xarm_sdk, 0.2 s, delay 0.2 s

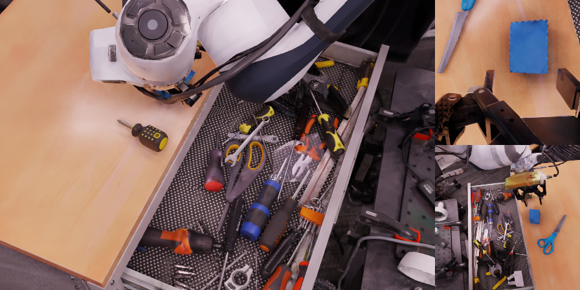R 591 86 70, 27 -47 -84, -87 26 -42, 60. Camera 313 591 713, 19 -53 -83, -94 -34 0
arm.set_servo_cartesian([590.8, 86.1, 69.9, -153.1, -20.0, -116.2])
arm.set_gripper_position(615)

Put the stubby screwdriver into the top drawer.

arm.set_servo_cartesian([577.6, 108.3, 78.1, -157.9, -12.3, -134.3])
arm.set_gripper_position(800)
